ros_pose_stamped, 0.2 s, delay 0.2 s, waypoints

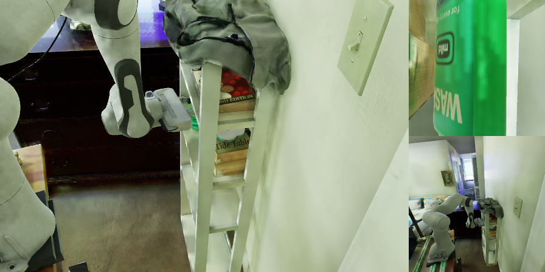R 520 367 -78, 100 -3 -2, 3 100 -2, 42. Camera 174 -517 622, 30 69 -66, 92 -40 0
pose: {position: {x: 0.5198, y: 0.3673, z: -0.0781}, orientation: {x: 0.003, y: 0.715, z: -0.016, w: 0.699}}
gripper: {position: 0.0419}

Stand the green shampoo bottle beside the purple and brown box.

pose: {position: {x: 0.5230, y: 0.3643, z: -0.0858}, orientation: {x: 0.009, y: 0.716, z: -0.015, w: 0.698}}
gripper: {position: 0.0430}
